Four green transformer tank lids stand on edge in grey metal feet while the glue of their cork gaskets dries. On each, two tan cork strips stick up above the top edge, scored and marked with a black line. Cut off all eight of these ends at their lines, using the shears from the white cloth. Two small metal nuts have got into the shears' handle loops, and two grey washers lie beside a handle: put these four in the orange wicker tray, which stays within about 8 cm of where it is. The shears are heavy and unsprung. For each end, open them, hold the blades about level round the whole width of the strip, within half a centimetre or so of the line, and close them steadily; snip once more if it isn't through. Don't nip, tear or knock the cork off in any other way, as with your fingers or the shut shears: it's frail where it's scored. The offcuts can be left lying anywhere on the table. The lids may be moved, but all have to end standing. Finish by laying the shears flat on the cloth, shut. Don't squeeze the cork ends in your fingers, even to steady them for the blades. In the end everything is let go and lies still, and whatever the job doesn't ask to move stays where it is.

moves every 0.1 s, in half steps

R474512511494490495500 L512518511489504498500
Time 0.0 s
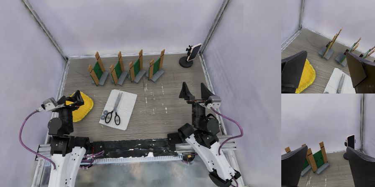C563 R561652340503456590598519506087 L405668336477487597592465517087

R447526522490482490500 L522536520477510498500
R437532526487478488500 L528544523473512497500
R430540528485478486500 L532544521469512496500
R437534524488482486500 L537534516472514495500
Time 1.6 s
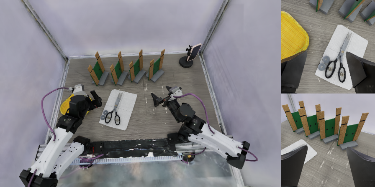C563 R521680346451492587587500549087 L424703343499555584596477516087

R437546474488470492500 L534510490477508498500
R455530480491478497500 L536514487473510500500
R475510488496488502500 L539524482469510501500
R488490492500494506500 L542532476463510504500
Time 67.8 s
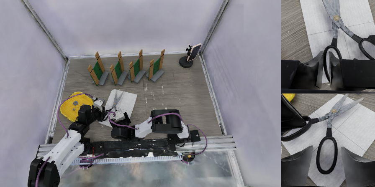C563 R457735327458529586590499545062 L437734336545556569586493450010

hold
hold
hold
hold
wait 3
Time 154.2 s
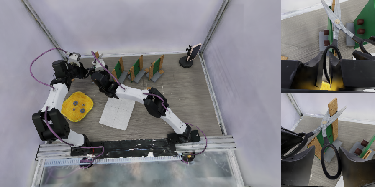C563 R428693391466517592594512533052 L407695393533545583594495466010

R472534474493500496500
R466528469494496497500
R461520466496494502500 L503502497
R461520466496492502500 L503502497
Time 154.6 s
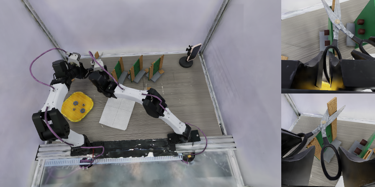C563 R427694391469517593595510530052 L407695394532545583594496466010

R463520466496492504500 L503502497
R465520467496490504500 L503502497
R465520467496490504500 L503502497
R465518467496490504500 L503502497
R465520467496490504500 L503502497
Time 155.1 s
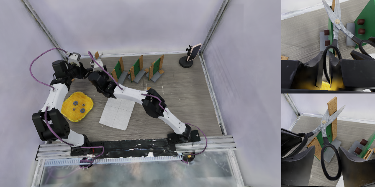C563 R426694391469517593595510530052 L407695393532545583594496466010

R466518469496490504500 L503502497
R472518474496492504500 L503506497
R491514492 L501504499
R505506507
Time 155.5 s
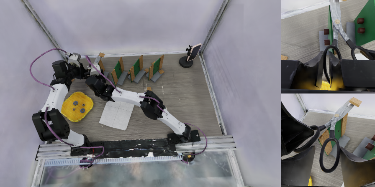C563 R420696385462519591592514536053 L407695393533545583594496465010

R512498514
R518496519503506497500
R516496518501506496500
R515496514501506496500
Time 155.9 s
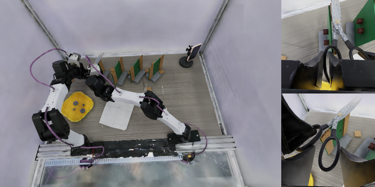C563 R420696384461519590592514536053 L407695393533545583594495465010

R513496512501504496500
R513498509501504496500
R513500509501504496500
R512502508
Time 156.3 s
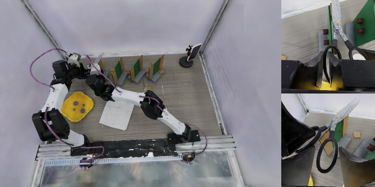C563 R420696386462518591592514536053 L407695393533545583594495465010

R509502503
R506502500
R503502497
R503502497
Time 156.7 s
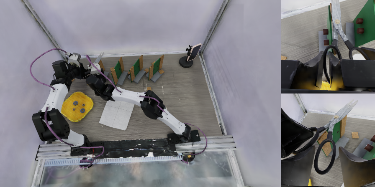C563 R421696386463518591593513535053 L407695393533545583594495465010

hold
hold
hold
hold
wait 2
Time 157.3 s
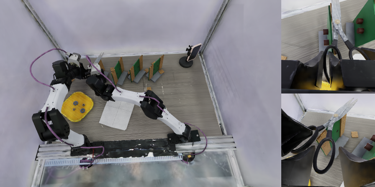C563 R421697386464519591593512535053 L407695393533545583594495465010

R499494499
R499492499
R499492499
R495496493500502500494 L500492503
R492500488499502499494 L500486503
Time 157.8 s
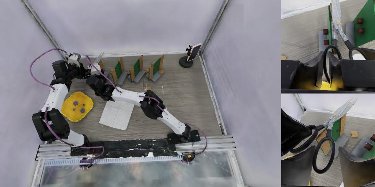C563 R422698386464520591593512534049 L407695393533545583594495465010

R488492489499502501495 L499484501
R484486494 L500486500
R479478494502500507500 L500492497
R474486492502500507500 L501496496
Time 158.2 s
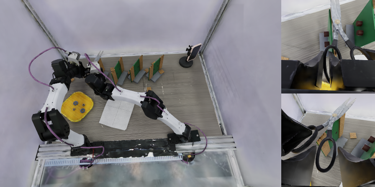C563 R422693386465519592593512533047 L407693394533544584594496465010

R473502491 L501496496
R471508493500500503500 L501494496
R474516495 L500494497
R479522494 L501496496
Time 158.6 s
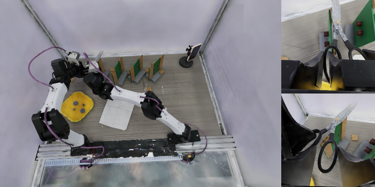C563 R420691386465517592593514533047 L407692394533544584594496465010

R481524494 L500498497
R484522494
R483522495
R483522495
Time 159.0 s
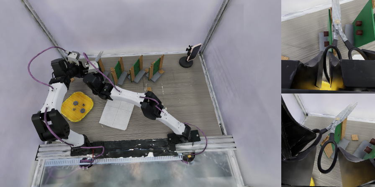C563 R419691386465517592593513533047 L407692393533544583594495465010

R484520494
R488518495
R494506497
R496496499
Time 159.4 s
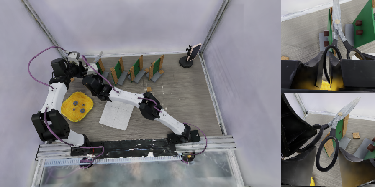C563 R418694385465518592594512533047 L407692393533545583594496465010

R497492500
R497492500
R497492500
R497492500
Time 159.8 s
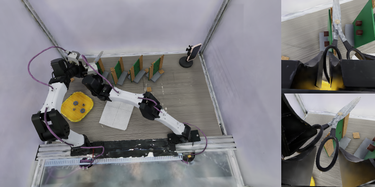C563 R418694385465518592594513533047 L407692393533545583594496465010

R499494501
R497494500
R497494500
R499494501
R500494500
R505488480502502504500
R511482459502504507500
R516476430502504507500
R522460409502504507500
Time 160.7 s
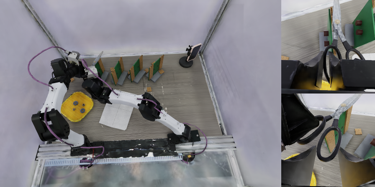C563 R417699379464520591593512534047 L407692393533545583594495465010

R525436420505506510500
R544424429506510511500 L500494492
R563432438505512510500 L501488482499502499492
R574454438503512503500 L501482476497504500492
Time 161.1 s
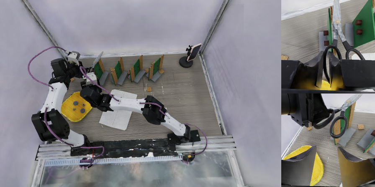C563 R419692366462518591592515536047 L407693393533546582594494465010

R580462438501508501500 L499478460
R580466432503504500500 L497470451501506501492
R584472430501500499500 L492466444506506503492
R568474454 L490476455506506503492
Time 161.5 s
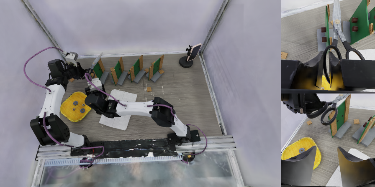C563 R428690355459519590591515538047 L407687387534545583593494465010

R574478465501500499500 L491496445503506503492
R582488467501496496500 L490520434496506502492
R596504464500492489500 L487536423493506502492
R602502466498486487509 L483534419493502502492
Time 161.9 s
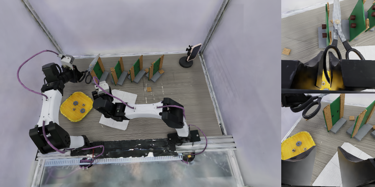C563 R438689350457520588590513541047 L404685380534544583593495465010

R598496471500480489509 L483528421497500503492
R602506478498478485508 L484530423
R583512487499482486500 L491530437496502502492
R577518490499484483500 L495538444494498500492
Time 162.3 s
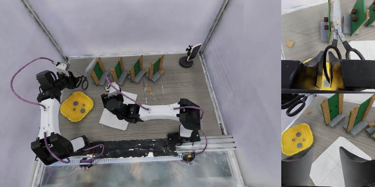C563 R450688344449522583586513550055 L401684370530542585595498467010

R579526497498484482500 L499546448494496500492
R589536495499482477507 L501554446494494500492
R596534494499482477507 L495550446496490502492
R597532489498480476508 L501550452497488503492
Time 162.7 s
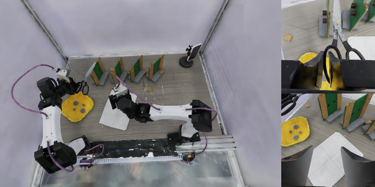C563 R461689343443525578582510556062 L402688362528542586595498470010

R596536488498480476500 L508554456496486504492
R596544488495478473506 L513560457494484503492
R597552486496478472500 L513562463494482503492
R601556482495476470510 L520564467497482503492
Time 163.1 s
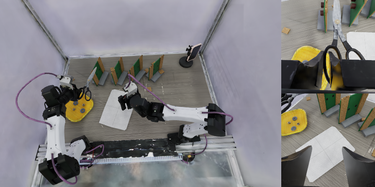C563 R473690342437529572577508564068 L405693354524543587597499474010

R605558478495474470507 L520566470497480503492
R608560475493470469505 L523564472499480504492
R588556478493474472500 L511554483499480504492
R585560473493472472507 L508550486499480504492
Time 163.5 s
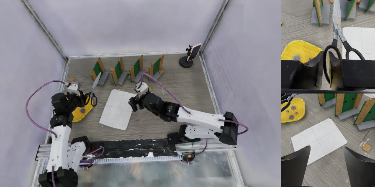C563 R487690340432533565570506571074 L412699349521543588597500477010

R586566466492468471507 L505548488500478506492
R599572461490464469506 L511552485500478506492
R581562466492470473500 L505544491502482504492
R576550480495480479500 L497538494502480504492
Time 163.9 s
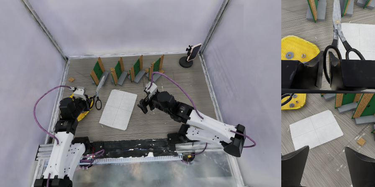C563 R499692338427536557563503578080 L418704345519543588598501479010

R572548493495490482500 L490534499502478504492
R585544508497500486507 L494536497503478506492
R594534516500506489507 L503536497503480506492
R565532503498500490505 L510542493504480504492
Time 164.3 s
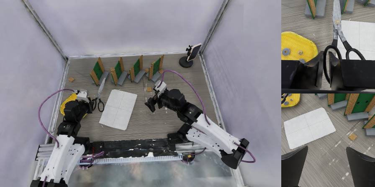C563 R511690341429535561566502575086 L421708342516543589598502482010

R534542493495494487500 L512544490507476504492
R509550484491490486500 L517546488507474504492
R502554486490490485500 L515544487509470503492
R504550490491494486500 L512540492510466501492
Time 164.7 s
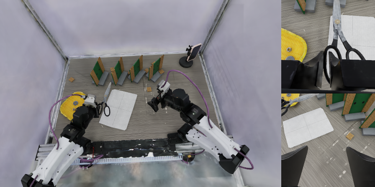C563 R513690341428535560564501576086 L430714337517543588598502480010

R505546491492496488500 L507538495514462499492
R505540494494498489500 L513540495514462497492
R506524497495498493500 L518544495514462497492
R503508500 L522550493510466498492
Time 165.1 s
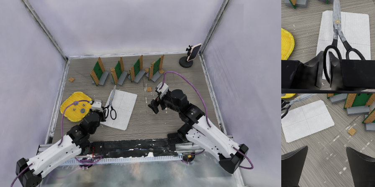C563 R514696339429541557563501578086 L439720333516542590598500482010

L518548495511470500492
L504540501510472501492
L490534505513472504492
L485530508512474505492
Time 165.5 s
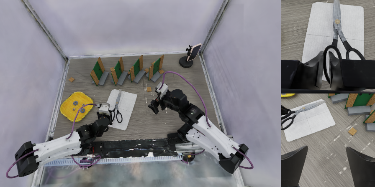C563 R513696339428541557562501578086 L446726331516543589599499483010

L478532507510474510492
L475534504509478511492
L469532504509478514492
L466528504510480515492
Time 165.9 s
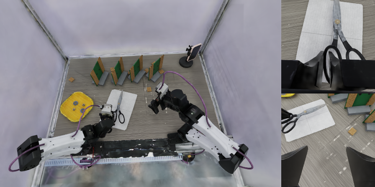C563 R514696339429541557562501578086 L449729330515544589599498484010

L463528504509480517492
L462528503509482519492
L459530503509482519492
L456528503509482519492
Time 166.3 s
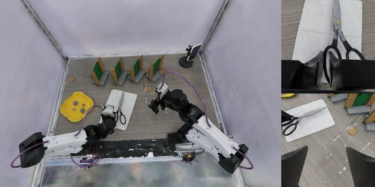C563 R514696339429541557563501578086 L451731329516545588599499483010

L454522506511480518492
L449516508511480518492
L449514508512480517492
L449514508511480518492
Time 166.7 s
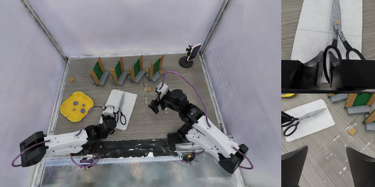C563 R514696339429541557563501578086 L451732329515545588599499483010

L449514508511480518492
L452512507511482518492
L459504509510484515492
L472494510510486510492
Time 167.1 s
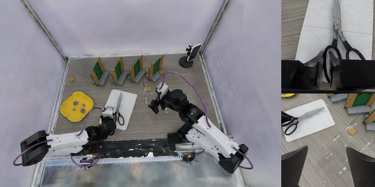C563 R514696339429541557563501578086 L447735329509545589599505487010

L482488511512488505492
L488488508509492503492
L492492506506494503492
L494496503
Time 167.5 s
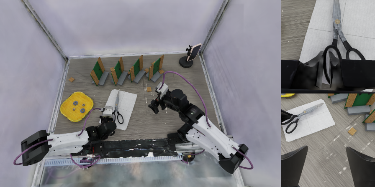C563 R514696339429541557563501578086 L445734330505541591599507492010

hold
hold
hold
hold
L503512497499498499492
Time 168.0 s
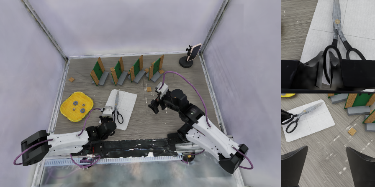C563 R514696339429541557563501578086 L445734330504541591599507493010

L501522496500494500492
L503528494500492500492
L501526496503490497492
L499518499503488494492
